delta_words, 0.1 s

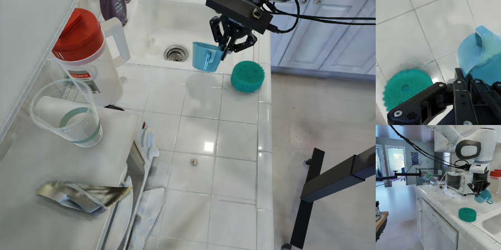R 97 498 476, -23 96 -17, -85 -11 51, 5. Camera 824, 0 89 46, 100 0 0

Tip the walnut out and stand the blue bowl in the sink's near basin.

R left 4 down 3 away 42 tipaway 8 tipright 3 close 5
